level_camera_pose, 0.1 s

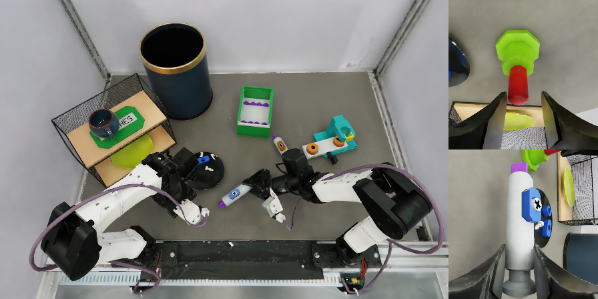R 48 893 353, -93 34 -15, -37 -81 45, 32. L -199 878 322, -2 100 -1, -65 -2 -76, 43. Camera 965, -3 87 48, 100 3 0
R512723338407534485463419545032 L450720330498600499435498424043

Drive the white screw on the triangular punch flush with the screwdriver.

R512723338407534485463419545000 L451722332499600500435500424044
